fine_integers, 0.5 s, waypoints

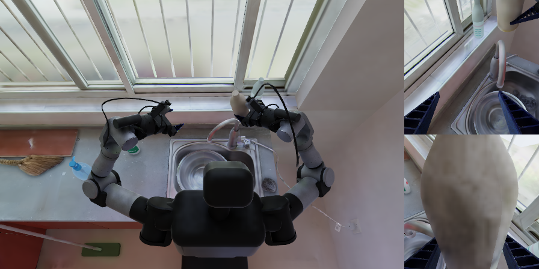R 493 -124 612, 61 66 -45, 78 -60 18, 73. L 421 167 662, 56 -66 -50, -80 -59 -11, 84. Camera -132 39 1575, 45 2 -89, 0 -100 -2
49263,-12415,61212,-21155,-11999,-14299,7283,42139,16692,66217,21521,-11719,13100,8450

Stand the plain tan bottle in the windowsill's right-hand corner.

57411,-23089,55631,-24743,-6832,-16161,3262,45923,23708,56949,25703,-6907,15109,7602
